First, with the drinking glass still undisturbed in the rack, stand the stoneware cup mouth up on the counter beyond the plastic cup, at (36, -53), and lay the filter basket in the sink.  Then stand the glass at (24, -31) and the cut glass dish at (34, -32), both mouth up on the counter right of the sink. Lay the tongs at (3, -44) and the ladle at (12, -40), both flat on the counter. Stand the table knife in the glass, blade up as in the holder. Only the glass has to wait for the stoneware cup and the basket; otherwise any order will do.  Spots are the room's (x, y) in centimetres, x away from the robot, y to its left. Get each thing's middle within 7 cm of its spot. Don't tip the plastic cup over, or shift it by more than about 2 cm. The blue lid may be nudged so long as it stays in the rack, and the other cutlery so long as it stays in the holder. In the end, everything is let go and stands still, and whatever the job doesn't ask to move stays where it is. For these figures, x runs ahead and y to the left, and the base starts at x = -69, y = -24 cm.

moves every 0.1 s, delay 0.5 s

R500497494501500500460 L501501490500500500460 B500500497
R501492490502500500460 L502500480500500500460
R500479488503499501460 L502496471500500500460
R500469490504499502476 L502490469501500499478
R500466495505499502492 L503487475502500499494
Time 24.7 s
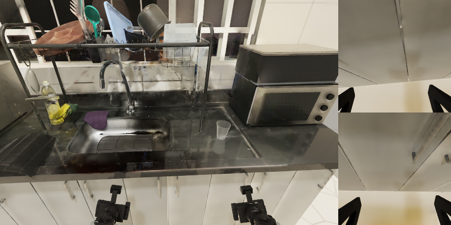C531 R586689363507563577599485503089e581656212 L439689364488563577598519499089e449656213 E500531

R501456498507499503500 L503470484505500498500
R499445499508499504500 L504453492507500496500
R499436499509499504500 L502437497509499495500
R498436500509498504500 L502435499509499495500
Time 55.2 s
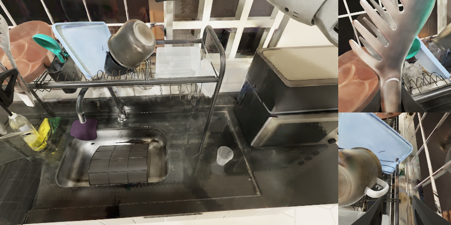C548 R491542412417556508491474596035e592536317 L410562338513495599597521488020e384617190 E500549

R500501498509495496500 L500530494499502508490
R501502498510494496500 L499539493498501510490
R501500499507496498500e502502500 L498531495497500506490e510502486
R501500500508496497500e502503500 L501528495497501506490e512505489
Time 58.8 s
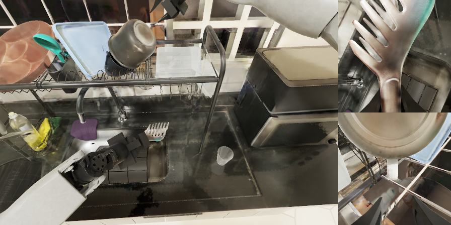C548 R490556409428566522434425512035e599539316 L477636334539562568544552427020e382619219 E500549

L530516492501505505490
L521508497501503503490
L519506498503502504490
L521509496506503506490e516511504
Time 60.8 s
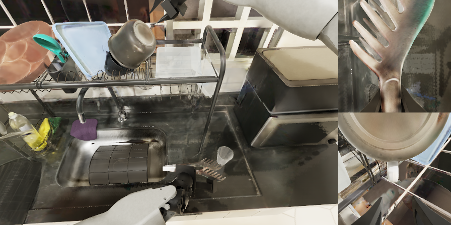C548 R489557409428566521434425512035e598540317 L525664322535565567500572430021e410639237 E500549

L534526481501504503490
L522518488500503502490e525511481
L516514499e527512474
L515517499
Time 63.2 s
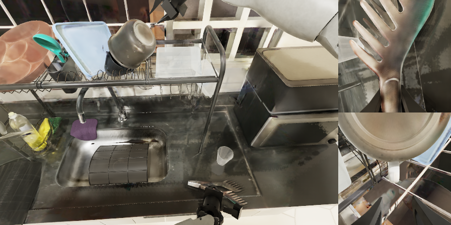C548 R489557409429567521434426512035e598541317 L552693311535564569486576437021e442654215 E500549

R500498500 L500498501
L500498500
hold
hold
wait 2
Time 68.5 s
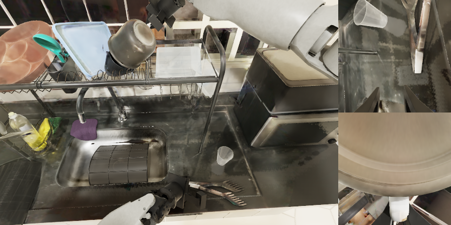C548 R480567412429567521434426512009e589546319 L521667311554564555494567426029e411642210 E500549

R505481499 L486489499492489485500
R507473499 L486489499492488485500
R508467499 L486489499491488485500
R510463499 L487489499491489485500
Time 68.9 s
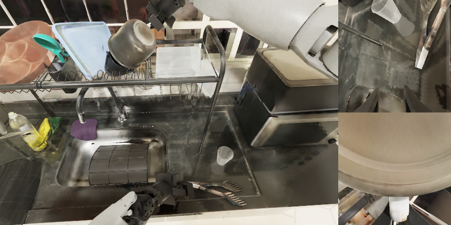C548 R480567412429567521434426512009e589546319 L513663312558559557519558420029e411642199 E500549

R510462499 L486489501492489486500
R507468499 L489492501494492489500
R504474499 L494494499495494492500
R501482499e501498500 L498497499497497496500
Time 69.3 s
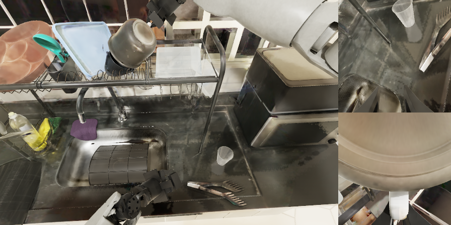C548 R482565411431570520432428513009e589544319 L506658314560553560543542420029e417642189 E500549

R499486499e501500500
R498489499
R499493499
R500492499
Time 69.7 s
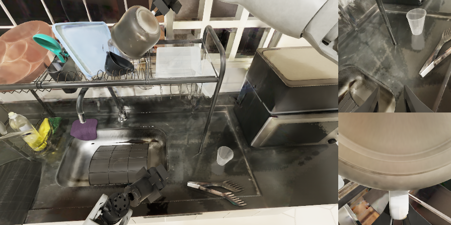C548 R485557411431569521432428513009e591541318 L501654314561548563559526424029e424644182 E500549

R499491499
R500492500
R500493500
R500494500
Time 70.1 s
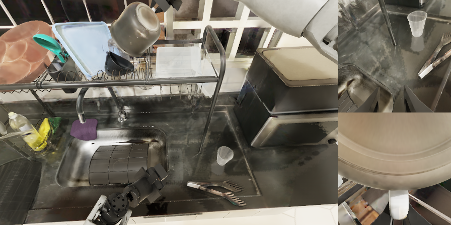C548 R485555411431569521432428513009e591541318 L500653314561547564561523424029e425644181 E500549

R500496500
R500497500
hold
hold
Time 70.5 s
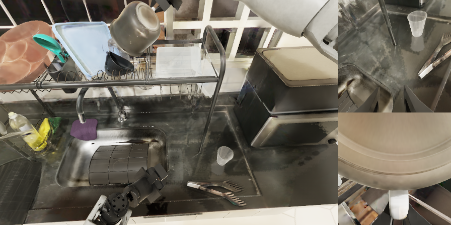C548 R485554411430568521433427513009e591541318 L500653314561547564561523424029e425644181 E500549

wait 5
R502495499 L500499500500500500510
R503491499501499500492 L500498500500500500510
R507482497503499501492 L500498500500500500506
R510476496504498501492
R515469496505497501492
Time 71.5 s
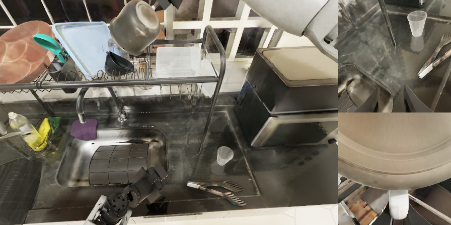C548 R485553411430568521433427513009e592540318 L500653314561547564561523424029e425644180 E500549

R517465496506497501492
R520465493507498501492
R520467489509497502492
R514480492506498501492e517499495
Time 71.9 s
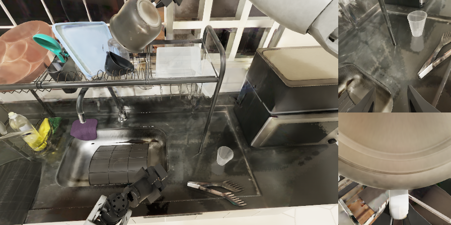C548 R486549410429567521434426510009e593539318 L500653314561547564561523424038e425644180 E500549

R517484491507498501492e521503494 L499498500498500499500
R520485487510497502492 L498498500496500497500
R517489484508496501492 L498497502497499497500
R524486486509497502492 L497497502494499494500
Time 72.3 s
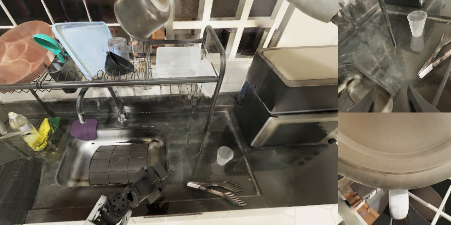C548 R493536407426563523435424500009e600535316 L501653314561547564561523424038e425644180 E500549

R524482484512498503492 L497497502491499491500
R522485481510497503492 L496497504492499493500
R521490480509497502492 L497498503491499492500
R520494477510497502492 L496497503489499490500
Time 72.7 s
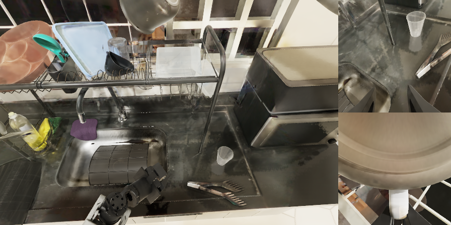C548 R498528401423558526438423487009e609535312 L500653314562548562562519424038e426644181 E500549

R515497478508498502492 L495497504491499492500
R514499476506499502492 L497497504491499492500
R514501474507500502492 L497496503490499491500
R511503473506498501492 L496497503491499492500
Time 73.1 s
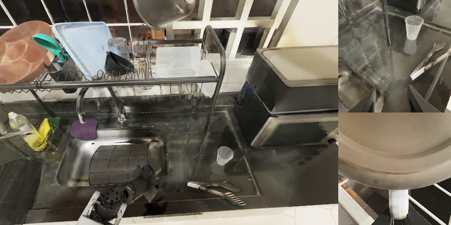C548 R507520394419550531442423472009e621537307 L499652314566548558564504423038e429645181 E500549

R512504473505499501492 L497497503491500492500
R513504472506500502492 L496497503490499491500e502501508
R510504471506499502492 L496497504491499491500e500501508
R511506472505499501492 L495497504491499492500
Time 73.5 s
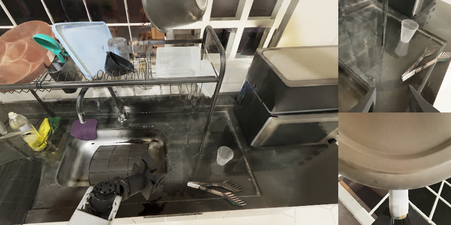C548 R512518384416543533446426461009e632540301 L498652315572547552564485425038e432647183 E500549

R512507473506500502492 L494498504490499491500
R510506475505499502492 L497496504491499491500
R509513475505499502492 L498497503490499491500e500500508
R509518476505499502492 L496496503489499490500e497500509
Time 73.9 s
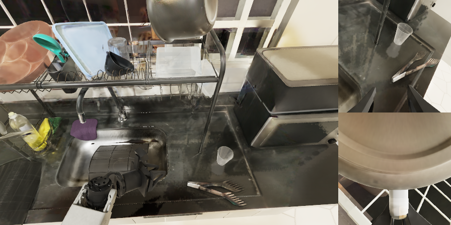C548 R515518371414538533449428452009e641543294 L497651315577543546561466429038e435649186 E500549

R506518479503499502492 L494497503492500493500
R506523483503499501492 L494498504492500493500
R506527486504500502492 L495497503490500491500e453485512
R504526485503500502492 L493499502490500494500e456485511
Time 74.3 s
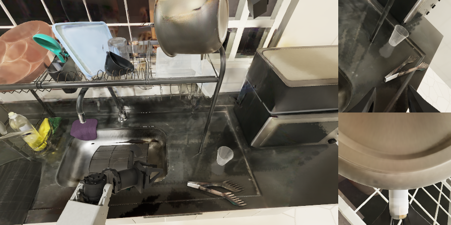C548 R519520359412533534453432444009e650547286 L495651316582539541557449436038e437650188 E500549

R503528483502499502492 L491500503490500494500
R503530485503498503492 L493498503490500492500
R503530488502499502492 L496498502491500492500e477489508
R503533490502499502492 L495499502491500493500e476488508
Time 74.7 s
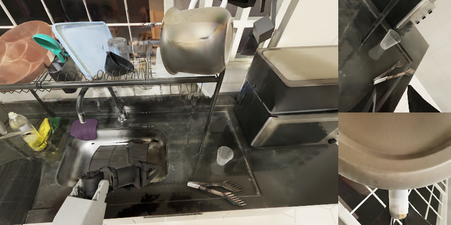C548 R521527350410529533457434438009e656551279 L495649317587532538549433444038e433649191 E500549

R500536490502498502492 L493499503490499492500
R500532492501498502492 L494498504492499493500
R499533496501498502492 L496498503491500493500e481489508
R497534498502498503492e500520494 L496497502490500491500e477487509
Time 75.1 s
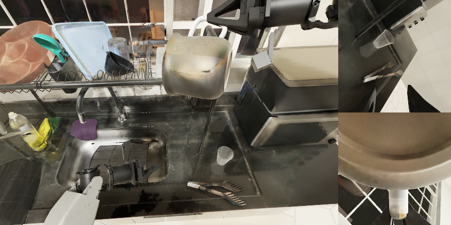C548 R521536342408524530462436433009e660556272 L493649318590527534541420455038e420645194 E500549

R497534499501498502492e499520496 L492497504492499494500
R495537498500497503492 L491498506491499494500
R495541499500497503492 L496496503490499490500e486491507
R495536499500497503492 L496498502491500492500e481487508
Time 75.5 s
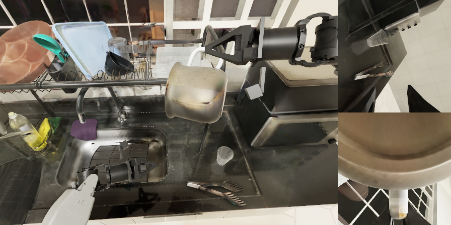C548 R522549337406521527466438430009e663562267 L491648318593520531531411467038e414643196 E500549

R496533501501498503492 L492500503491499494500
R496535501501497503492 L492497505491499493500
R495534500500497502492 L495496504492499492500e480486510
R494535500501498502492 L498498503494500494500e472480513
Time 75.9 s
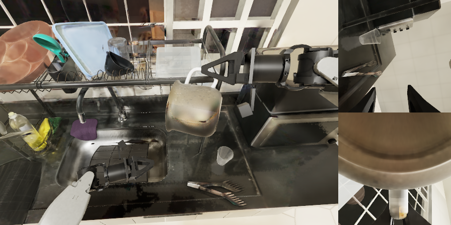C548 R521561336404517523472439426009e663568265 L490647319595512530519404480038e409640198 E500549

R493537499501497503492 L495499502495500497500e471478513
R494532499500497503492 L490497506497499499500
R494533500500497502492 L495496504
R493534500501497502492 L500498501e481483511
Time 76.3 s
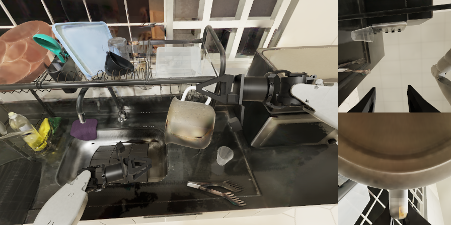C548 R520574335403513518478439424009e662574264 L488647320595505530507401493038e404637200 E500549

R492530500500498502492e491520503 Le475478514
R491530500500497502492e489521503 L496498502
R492530499500497503492 L492493506
R491533497499497501492 L501497501e482481513
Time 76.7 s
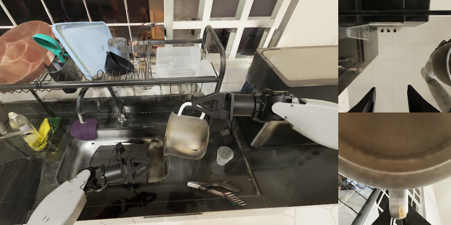C548 R518588335401510513483440422009e660579265 L487647321596502529503400499038e396632204 E500549

R493517499 L504502495e477477515
R494510500500499502492 L497502499
R495511499 L493493507
R495515499500499501492 L501497500e486484511
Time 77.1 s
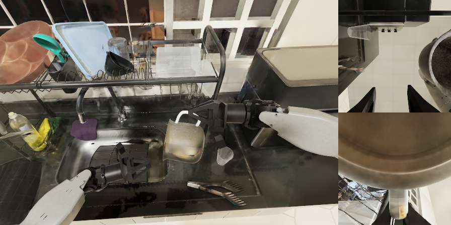C548 R516599336401508509488441420009e657585266 L486647321595503530503400499038e390627207 E500549

R495513498 L503503495e485482511
R495510499500499501492 L498501499
R495508497 L496494505
R496507499 L500497501
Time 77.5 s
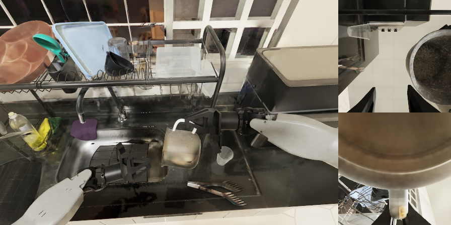C548 R515606335400507506491440421009e655589267 L487647320596503529503400500038e386624210 E500549

R496507498501499501492 L502501497e491487508
R496509498 L502501497e490486509
R496507498 L498497501
R497503497 L497494504
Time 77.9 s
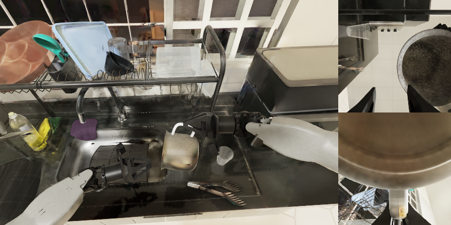C548 R514611336400506505492440421009e653591268 L487647321596503529503400499038e383620212 E500549

R497501497
R497501498 L502502497
R498501498 L501500498
R498501498
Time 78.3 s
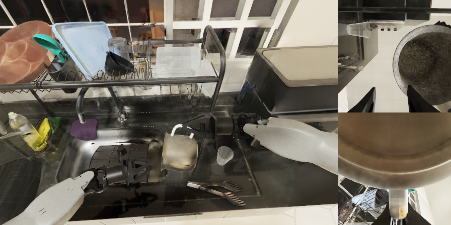C548 R513614336400506504493440420009e652592268 L487648320596502529502400500038e381618214 E500549

R498501498 L500498501
R498500498
R499498499
hold
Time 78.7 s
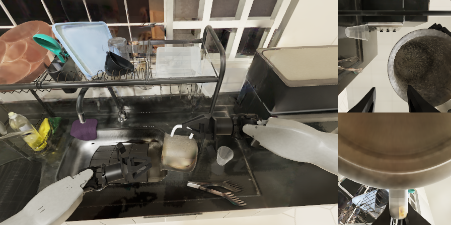C548 R513614336400506504493440420009e652593268 L487647321596502529502400500038e381618215 E500549

hold
hold
hold
hold
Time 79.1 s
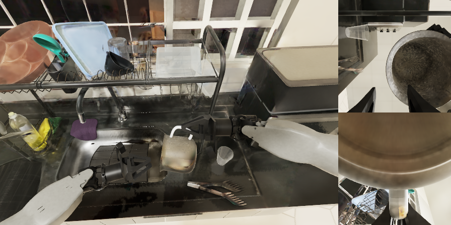C548 R512615335400505504494440420009e652593268 L487647321596502529502400500038e381618215 E500549

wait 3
L504499501500501498500
L508500502499502495500
L517501504499503492500
L525501504499504490500e519518516
L527499506499504492500e516514518
L523495509500503496500
L519491511
L518494506
L514497502e502499509
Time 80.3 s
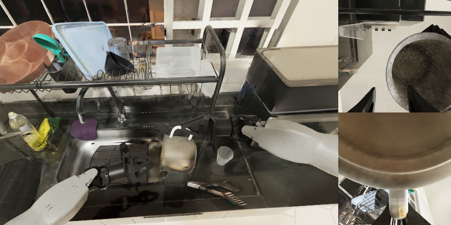C548 R512615335400505504494440420009e652593268 L491648322596494527494400501038e384622217 E500549

L511498501e500497509
L508496503
L505493507
L507495504
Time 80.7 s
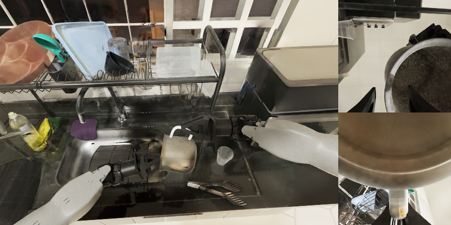C548 R512615335400505504494440420009e652593268 L499647324597489524489401501038e390627222 E500549

L506497502
L506497502e499497506
L507497502e499496507
L504496502
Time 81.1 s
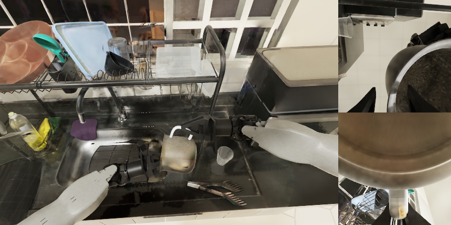C548 R512615335400505504494440420009e652593268 L505647324597489523488401502038e391628225 E500549

L500496503
L500497501
L500498500
L499498500
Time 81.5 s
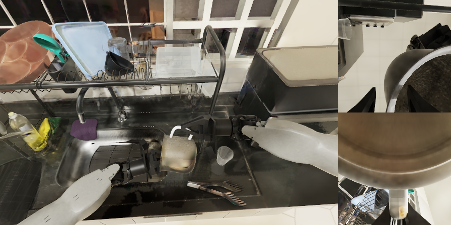C548 R512615335400505504494440420009e652593268 L508647325597489523488401502038e392628227 E500549

L499498500
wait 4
L500498500500500500461
L500498500500500500461
L500499500500500500477
R501499502 L499496500500500498492
L500496500500500498492
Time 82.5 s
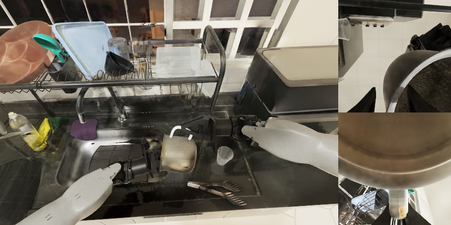C548 R512615335400505504494440420009e652593268 L508646325597489523488401502038e392628228 E500549

L500496500500499498492
L500496500
L500497500
L500497500
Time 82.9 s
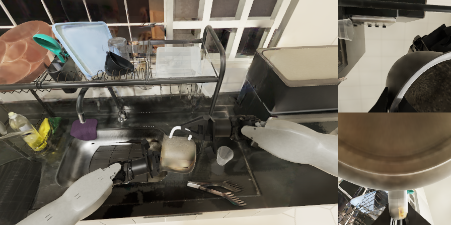C548 R512614335400505504494440420009e652593269 L508647326597490523490401502009e392628228 E500549

L500497501
L500497501
L500498501
L499498500
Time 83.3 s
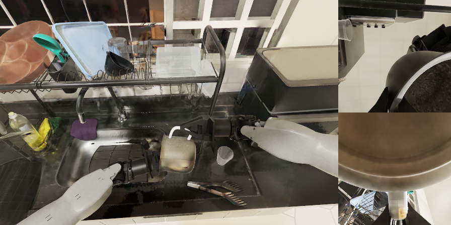C548 R511614335400505503494440420009e652593269 L508647325597489524489401501009e392628228 E500549

L499497500
L500498500
L500498501
L500498501
L500497500
L500498500
hold
R500499500500500500528 L500498501
R500498500500500500528 L500497500
R500500500500500500522
R498503499499500499505 L502499499
R498503499 L502498499
R498501498 L501497499
L501497499
L501497500
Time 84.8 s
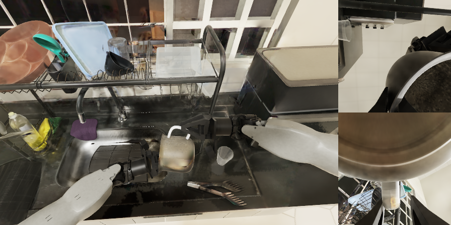C548 R512613335400503503496441420033e652593269 L508648326596488525487401503009e392628227 E500549

L501498500
R504499499
R509498499
R519498499
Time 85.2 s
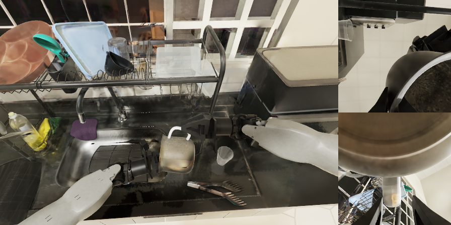C548 R512613335400503503495441420035e652593269 L508648326596489524488401502009e392628227 E500549

R528498499
R532498500
R530497500499501499500 Le496494505
R525498498494504499500 L499499501500500503492e494492504
R521497496490507498500 L497497503501499505492
R518498493486508497500 L496497505502496508492
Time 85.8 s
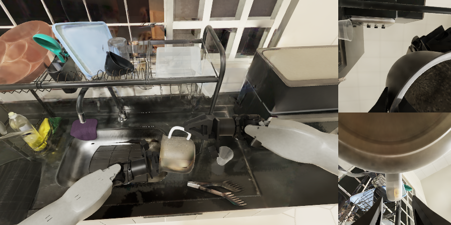C548 R516613335400504503495440420035e654592267 L508648326596489524488401502009e392628228 E500549

R516500492484509497500 L497499505502495511492
R515500492484510497500 L497500504503494514492
R515499492484510496500 L495500505503493516492
R515498492484510496500 L495499506504493517492
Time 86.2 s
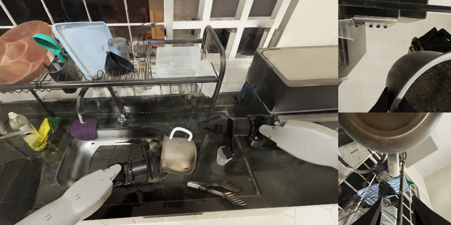C548 R527613335400505506492436424035e660587260 L508648325597492524491400502009e391627228 E500549

R515497492484510497500 L496499505504493517492e496496495
R515498492484509497500 L496499506504493516492e499499496
R515499492484509497500 L499499504503494515492
R515498493484510497500 L502505503503498516492
